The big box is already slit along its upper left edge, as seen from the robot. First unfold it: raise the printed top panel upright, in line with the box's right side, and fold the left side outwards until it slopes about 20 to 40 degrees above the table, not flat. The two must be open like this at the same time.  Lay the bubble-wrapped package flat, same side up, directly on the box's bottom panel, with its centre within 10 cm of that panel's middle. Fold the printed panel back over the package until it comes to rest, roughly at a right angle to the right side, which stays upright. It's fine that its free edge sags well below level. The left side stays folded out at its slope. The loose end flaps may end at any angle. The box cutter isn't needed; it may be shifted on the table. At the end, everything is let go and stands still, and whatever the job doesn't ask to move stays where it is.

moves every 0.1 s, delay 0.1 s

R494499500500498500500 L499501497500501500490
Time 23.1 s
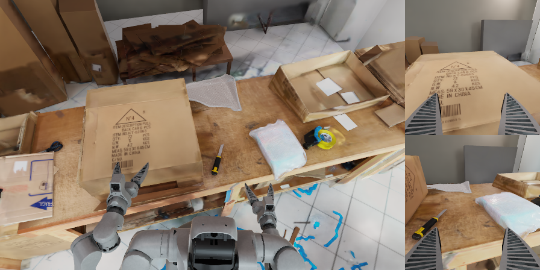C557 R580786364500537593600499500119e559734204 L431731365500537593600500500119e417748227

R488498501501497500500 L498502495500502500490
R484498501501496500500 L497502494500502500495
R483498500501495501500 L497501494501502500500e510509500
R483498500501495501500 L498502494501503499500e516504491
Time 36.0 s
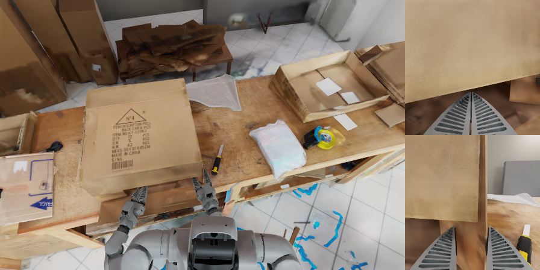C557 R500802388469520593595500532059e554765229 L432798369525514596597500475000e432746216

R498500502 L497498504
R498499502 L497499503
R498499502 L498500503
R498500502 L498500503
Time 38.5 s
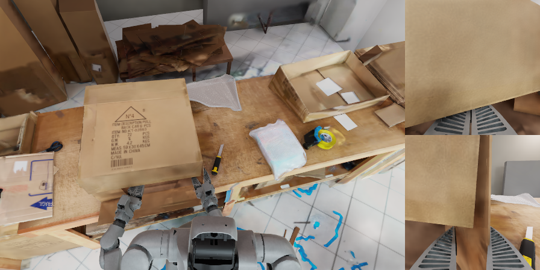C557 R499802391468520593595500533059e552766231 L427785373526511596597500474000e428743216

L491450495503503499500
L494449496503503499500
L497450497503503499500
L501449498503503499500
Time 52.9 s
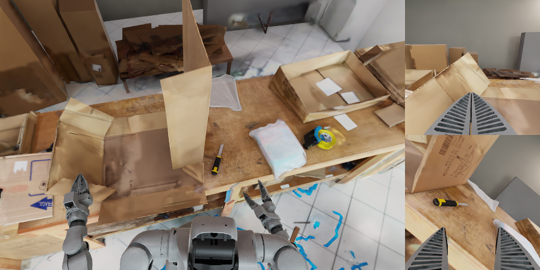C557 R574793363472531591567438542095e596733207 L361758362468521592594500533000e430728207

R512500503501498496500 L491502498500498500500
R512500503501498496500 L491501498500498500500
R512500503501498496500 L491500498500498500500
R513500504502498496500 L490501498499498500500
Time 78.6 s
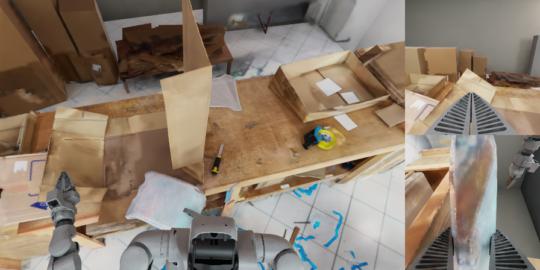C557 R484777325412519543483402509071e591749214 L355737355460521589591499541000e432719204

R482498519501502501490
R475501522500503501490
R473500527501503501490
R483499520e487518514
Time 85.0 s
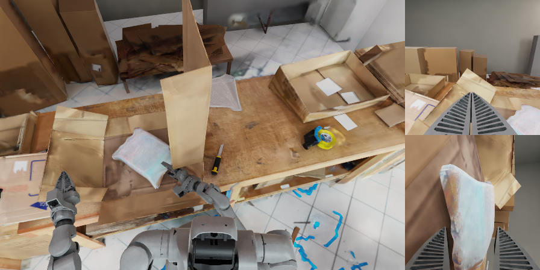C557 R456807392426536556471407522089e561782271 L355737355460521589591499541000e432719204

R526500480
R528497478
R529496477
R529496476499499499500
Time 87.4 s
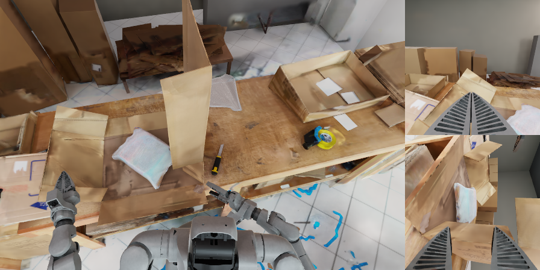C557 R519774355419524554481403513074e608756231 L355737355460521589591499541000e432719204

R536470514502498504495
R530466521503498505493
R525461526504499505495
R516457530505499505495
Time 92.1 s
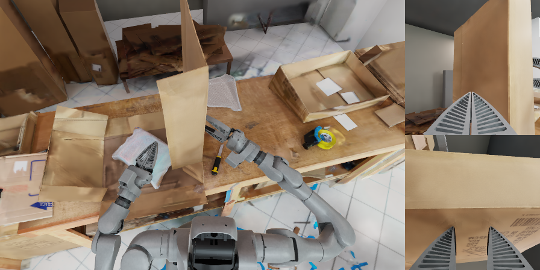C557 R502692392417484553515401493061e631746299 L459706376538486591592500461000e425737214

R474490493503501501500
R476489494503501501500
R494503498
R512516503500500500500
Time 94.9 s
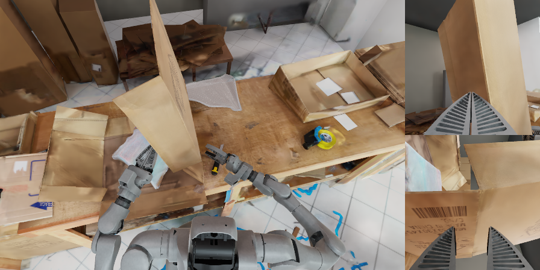C557 R511759398416498554502400499061e626759280 L459706376538486591592500461000e425737214

R499516503500500500500
R499511503
R495506500
R493502499
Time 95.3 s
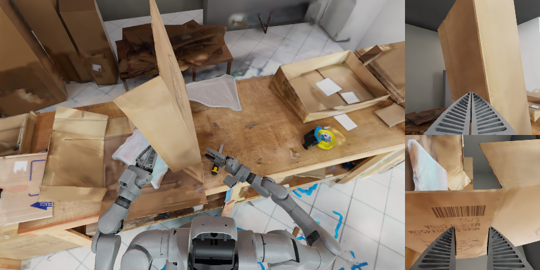C557 R510765398416499554501400500061e624761280 L459706376538486591592500461000e425737214

R493499500500500500500
R494498501
R495499501
R496500501
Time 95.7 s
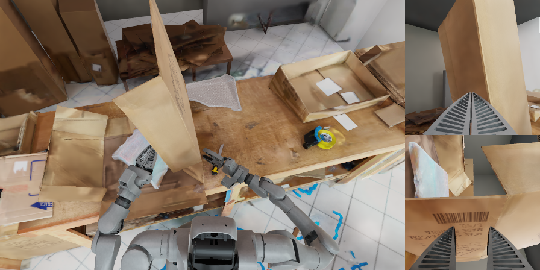C557 R507766397415499553501400500061e623762280 L459706376538486591592500461000e425737214

R496500502
R496500501
R498499502
R499498502
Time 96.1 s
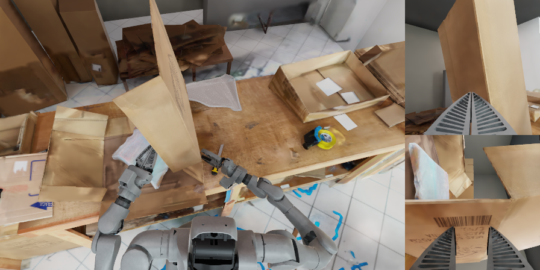C557 R505767397415499553501400500061e622763280 L459706376538486591592500461000e425737214

R500498502
R500498502
R500498502
R501498502
hold
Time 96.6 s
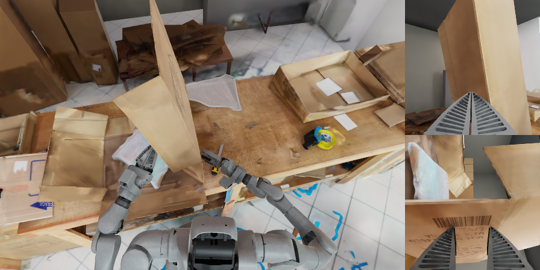C557 R505766397415499553501400500061e621763280 L459706376538486591592500461000e425737214

hold
L496504499
L493509499
L488512499499499500500
L487511499e502491494
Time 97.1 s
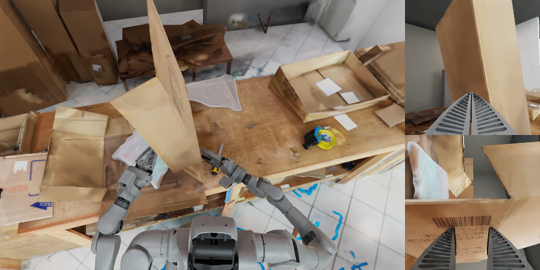C557 R505766397416499554501400500061e621763280 L458709376539487591592500460000e426736213

L487511499e501490494
L488513499499499500500
L490510499
L491510499499498501500
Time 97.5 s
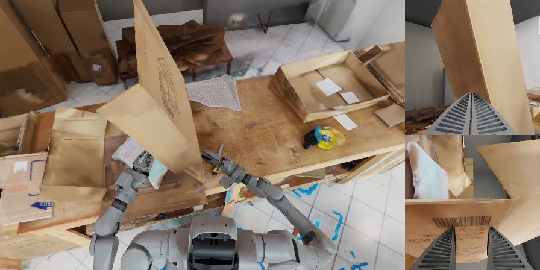C557 R505766397416499554501400500061e621763280 L454714375539488591592500461000e427734211

L491511499
L490513498499499500500
L489513498498499500500e500492496
L489513499e499491496
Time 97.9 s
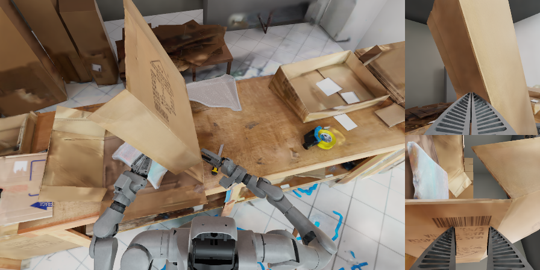C557 R505766397416499554501400500061e621763280 L450719375538490592592499462000e428734210

L491513499
L491513499499499501500
L492510499
L493511499
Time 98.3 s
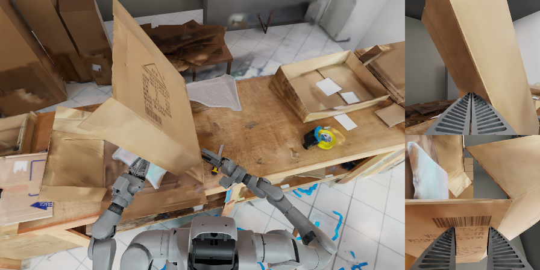C557 R505766397416499554501400500061e621763280 L448724374538492592593500462000e429732210

L492513499499498500500
L492513499e500494497
L492513499499499501500e499494498
L492515499
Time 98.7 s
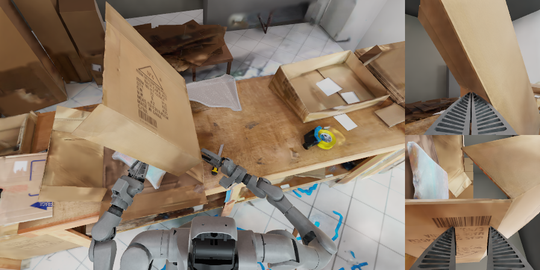C557 R505766397416499554501400500061e621763280 L446728374536493593593499464000e429732209

L493514499499499501500
L493513499
L494510499499499500500
L495511499
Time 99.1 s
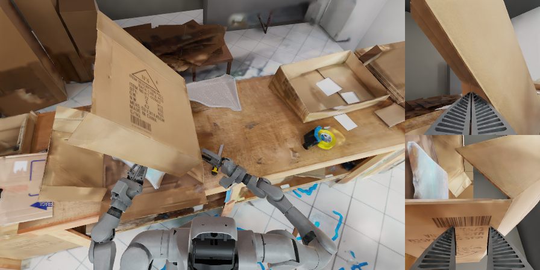C557 R505766397416499554501400499061e621763280 L444734373536495593593499464000e430732209

L495513499499499501500
L495514499
L496514500499498501500
L495514500
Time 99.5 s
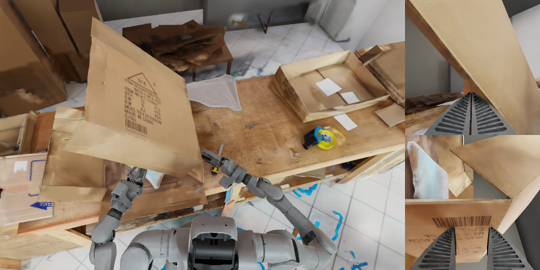C557 R505766397416499554501400499061e621763280 L443739373535497594594500465000e430733209

L495513499
L495514499499499500500
L495510500
L497511500
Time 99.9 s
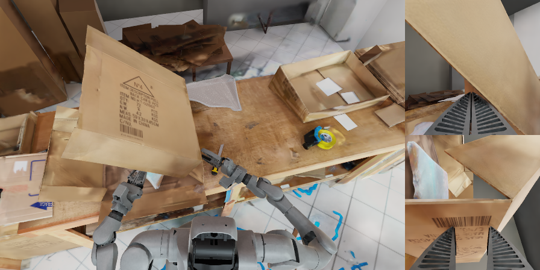C557 R505766397416499554501400499061e621763280 L441745373534498594594499466000e431734209

L498513500499499501500
L498514500
L498514500
L498514500499499501500
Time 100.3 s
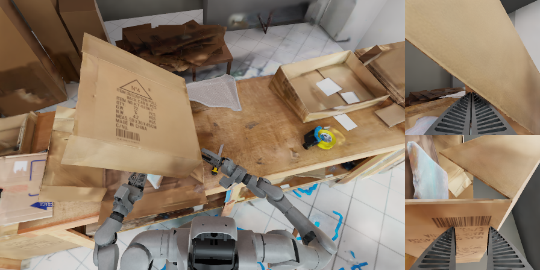C557 R505766397416499554501400499061e621763280 L441751373534500594594499466000e432736210

L498513500
L498514500499498500500
L498511501
L498510501
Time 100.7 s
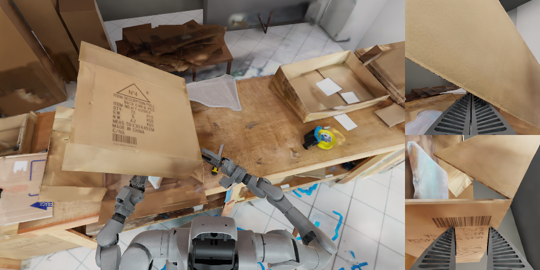C557 R505766397416499554501400499061e621763280 L441756373533502595595499468000e433737210

L499512501500499501500
L500513501
L501513501499499501500
L501513501
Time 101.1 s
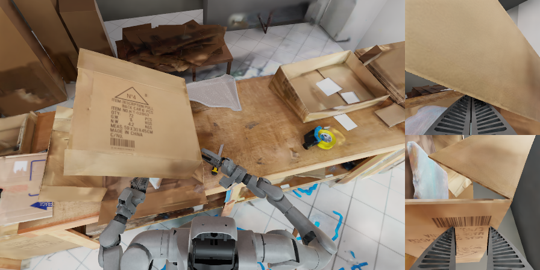C557 R505766397416499554501400499061e621763280 L441762373532504595595499468000e433739211

L500513501
L500513501500499500500
L500510501
L501510501499499501500
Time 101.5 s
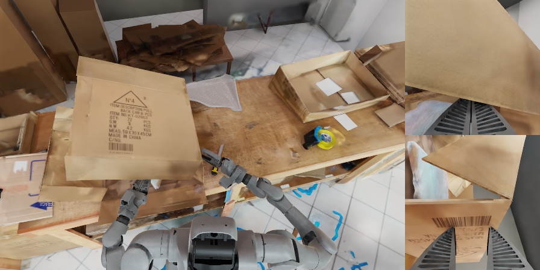C557 R505766397416499554501400499061e621763280 L442768373531505595595499469000e434741212

L502512501
L503513501499498500500
L503512502
L503512502500499501500
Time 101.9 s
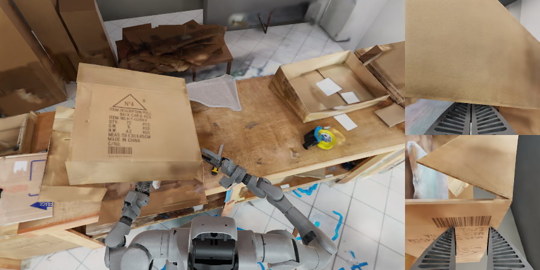C557 R505766397416499554501400499061e621763280 L444773373530507595595499470000e435742212

L502512502
L502512502499499501500
L501509502
L503510502
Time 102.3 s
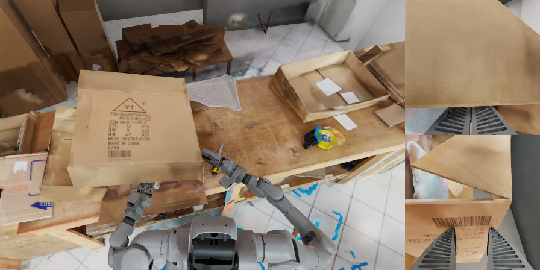C557 R505766397416499554501400499061e621763280 L445778374530508595595500470000e436744213

L505512502499499500500
L505511502
L505511502500498500500
L505511503
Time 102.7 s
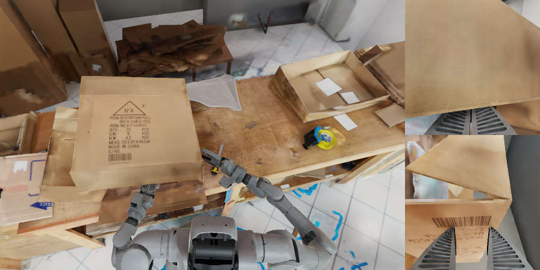C557 R505766397416499554501400499061e621763280 L448784374529510595596499471000e437746214

L505510503500499501500
L505510503
L503508502500499500500
L504508503
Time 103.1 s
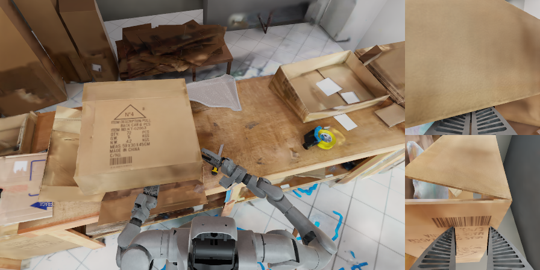C557 R505766397416499554501400499061e621763280 L450789375528511595596499472000e439748215

L506509503500499501500
L507510503
L507509503500499500500
L507510503
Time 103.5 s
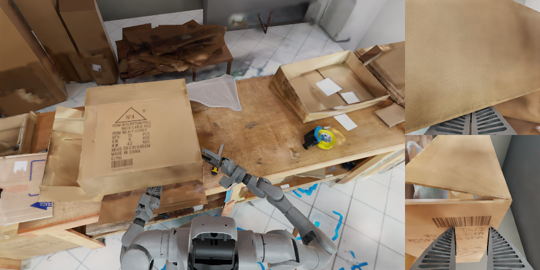C557 R505766397416499554501400499061e621763280 L453793375528512595596499472000e440750216

L507510503500499501500
L507510503
L505507503
L505507503
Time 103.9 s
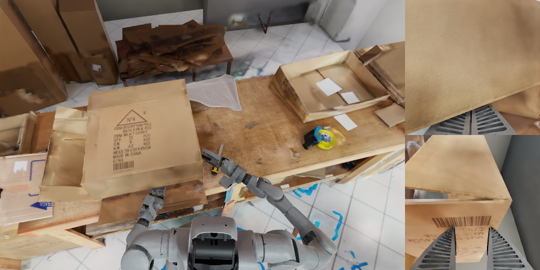C557 R505766397416499554501400499061e621763280 L456798376527513595596499473000e442752217

L507508504
L509509504
L509508504500499500500
L508508504
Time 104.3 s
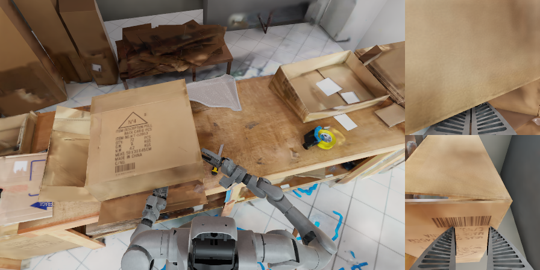C557 R505766397416499554501400499061e621763280 L460802377527514595596499473000e443754218

L507508503
L506507503
L506506503
L504503502
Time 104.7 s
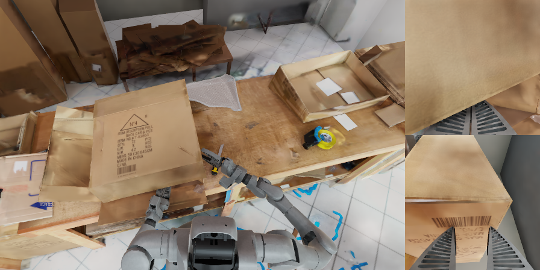C557 R505766397416499554501400499061e621763280 L463806377527514595596499473000e445756220

L503502502
L503504502
L504505503
L503504503
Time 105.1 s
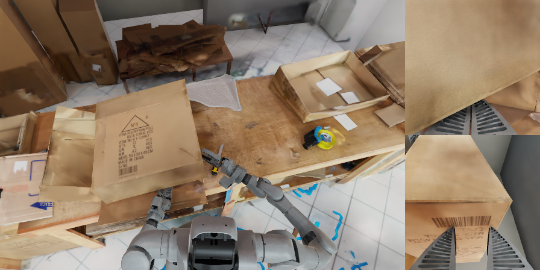C557 R505766397416499554501400499061e621763280 L465808378527514595596499473000e445757220

L502503502
L502503502
L502503502
L502502502
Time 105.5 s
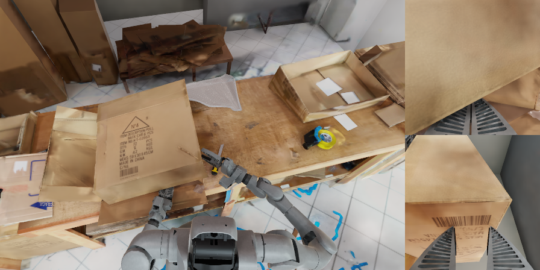C557 R505766397416499554501400499061e621763280 L466810378527514595596499473000e446758221

L502502502
L502502502
L501501502
L501501501
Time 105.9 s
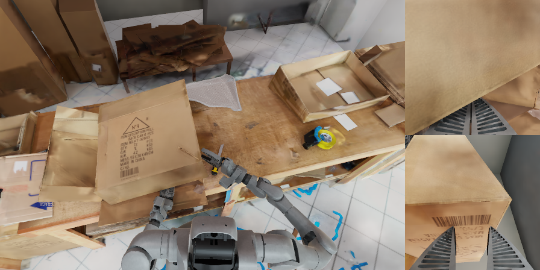C557 R505766397416499554501400499061e621763280 L466811378527514595596499473000e446759222

L501501501
L501501502
L501501502
L501500501
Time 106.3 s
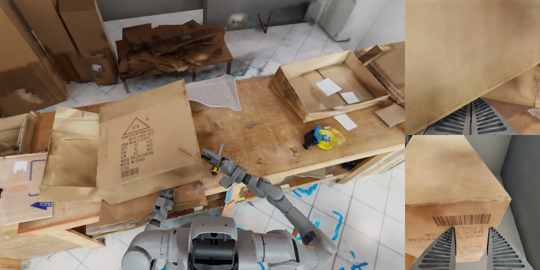C557 R505766397416499554501400499061e621763280 L467812378527514595596499473000e446759222

L501500501
L501501502
L501501502
L501501502
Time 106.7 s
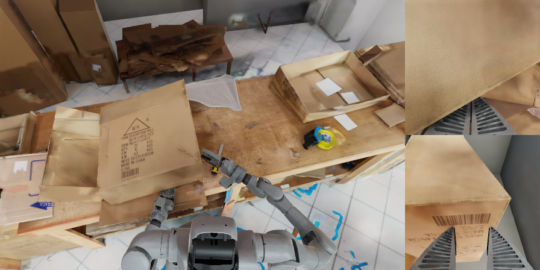C557 R505766397416499554501400499061e621763280 L467813379527514595596499473000e447760223

L502501501
L502501501
hold
hold
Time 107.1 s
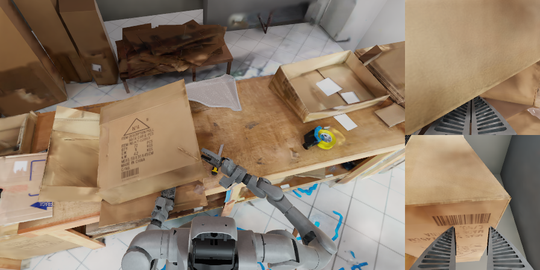C557 R505766397416499554501400499061e621763280 L468813379526513595596499473000e447760223

hold
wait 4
R503500499 L500500494
R507500498 L500500488
R509499497 L500501484
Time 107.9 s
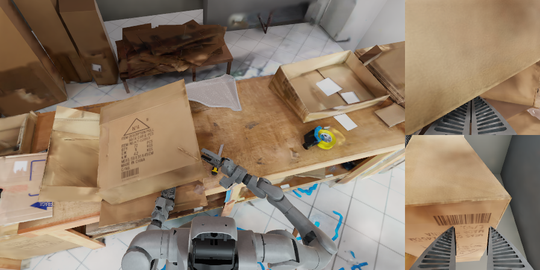C557 R506766397416499554501400499061e622763279 L468813377526513596596500474000e447759222

R509500496 L499501483
R509500496 L499501483
R508500497 L499501484
R508500497 L499501484
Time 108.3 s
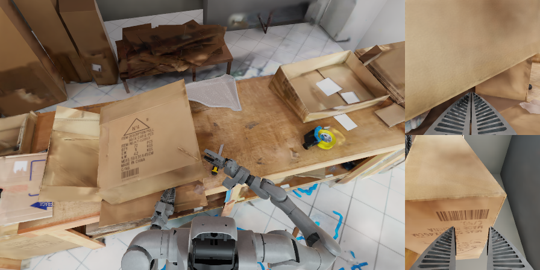C557 R510766396416499554501400499061e624760278 L468813371526513596596500474000e447756219

R509500497 L498501484
R507501498 L498501489e495493495
R508501498500500500517 L499501489e494492495
R511499498500500500517 L500500486
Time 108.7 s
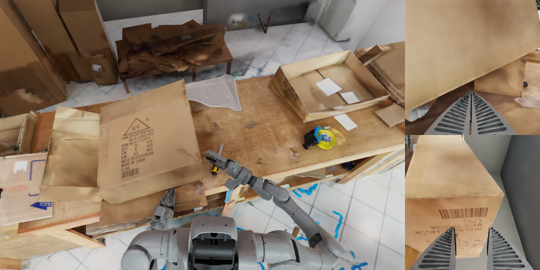C557 R513766395416499554501400499069e626758277 L468813366526513596596500474000e447753216

R512499497499500500509 L499500484
R512500497 L499500484
R512500496 L499501483
R512500496 L499501483
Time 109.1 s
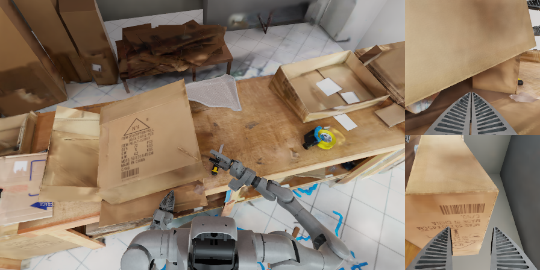C557 R517765394416499554501400499077e629755275 L467812361526513596596500474000e446749214

R512501496 L499501484
R512500497 L499500484
R508501498 L498500489
R517484494500500500520e507488489 L497483481499500500540
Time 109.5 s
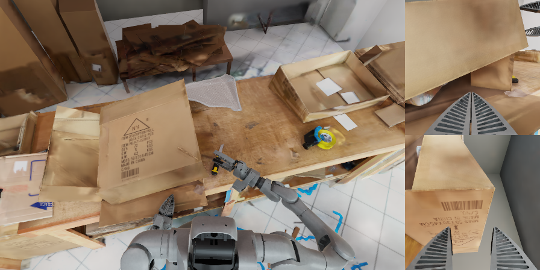C557 R521765392416499554501400500077e632750273 L467812355526513596596500474000e447744210

R529465491500500500520e511478482 L497465470500500500540
R527469483498499499510 L497455467500500500540
R523473482497499499500 L496453469499500500540
R511490487497499500500 L497471481499500500540
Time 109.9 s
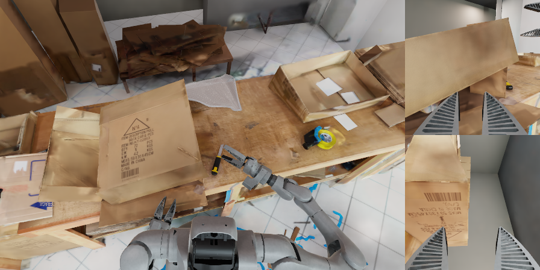C557 R534746390416498554501400497095e635745268 L466795345526512596596500474062e447732204

R502504493e497504493 L499492492499500500533
R500504498e497505497 L499500498499500500518
L499499499500500500507e495498500
hold
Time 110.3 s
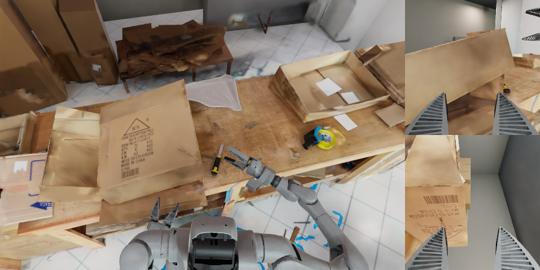C557 R534747388416498554501400499095e635744265 L465793343526513596597500474094e447725202

hold
hold
hold
hold
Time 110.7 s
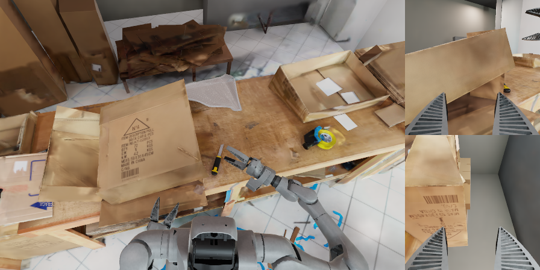C557 R534747388416498554501400499095e635744265 L465793342526513596596500474094e446725202

hold
hold
hold
hold
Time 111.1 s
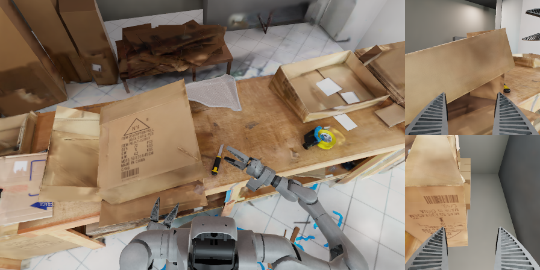C557 R534747388416499554501400499095e634744265 L465793342526513596596500474094e446725202

hold
hold
hold
hold
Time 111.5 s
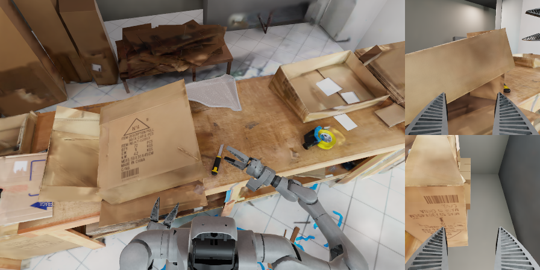C557 R534747388416499554501400499095e634744265 L465793342526513596596500474094e446725202

hold
hold
hold
hold
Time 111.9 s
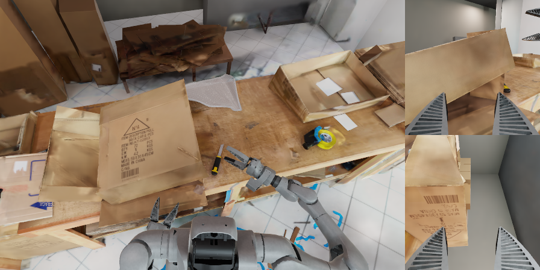C557 R534747388416499554501400499095e634744265 L465793342526513596596500474094e446725202

done
